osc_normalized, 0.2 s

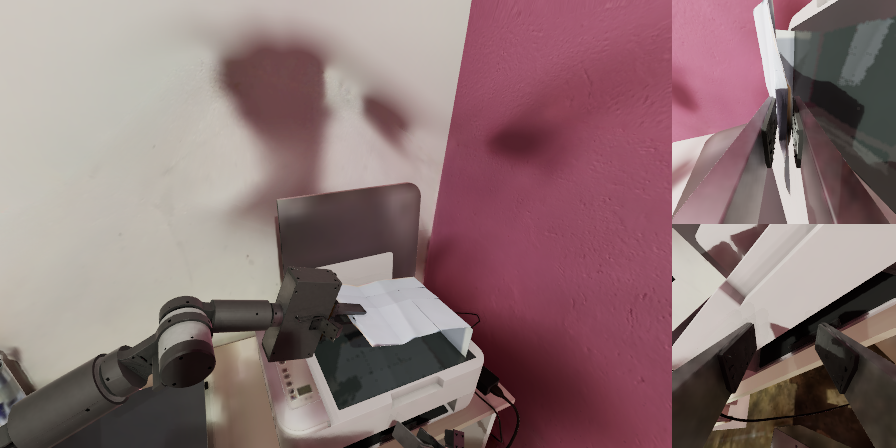R 484 -135 84, 81 48 -34, 20 -77 -61, 51. L 612 -38 243, 44 -82 -36, -14 33 -93, 10. Base. Camera 142 0 656, 90 0 -43, 0 -100 1

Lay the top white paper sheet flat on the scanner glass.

[0.000, 0.000, 0.000, 0.000, 0.000, 0.000, -0.19, -0.045, 0.113, -0.133, 0.110, 0.046, -0.002, 1.00, 0.000, 0.000, 0.000]
